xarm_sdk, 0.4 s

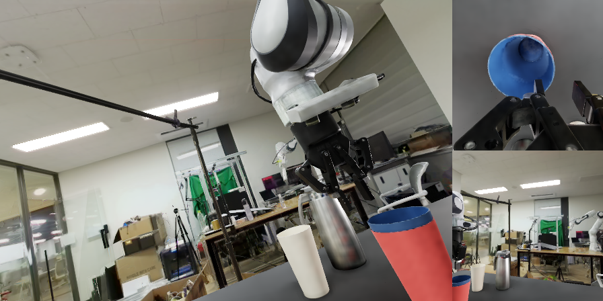R 417 191 204, -1 -13 -99, 1 99 -13, 36. Camera 18 389 272, 98 -4 21, 3 -95 -32
arm.set_servo_cartesian([416.8, 191.1, 204.5, -172.7, -0.4, 179.5])
arm.set_gripper_position(354)

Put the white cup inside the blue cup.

arm.set_servo_cartesian([480.5, 231.0, 215.8, -172.9, -0.8, 179.7])
arm.set_gripper_position(347)
